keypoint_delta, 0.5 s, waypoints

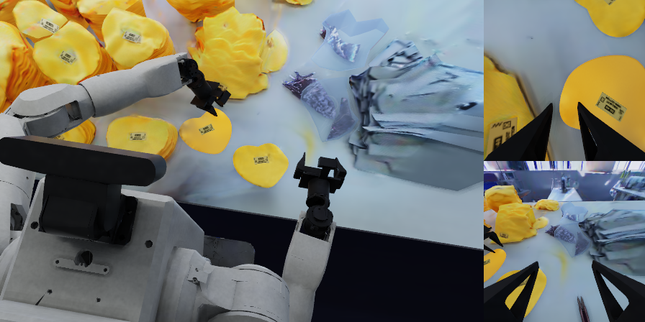R 231 974 306, 17 37 91, 98 0 -18, 89. L -82 1146 546, 43 86 -26, -50 -1 -86, 40. Camera 1167, 0 96 29, 100 0 0

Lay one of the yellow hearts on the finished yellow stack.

L498504503504501507499500499
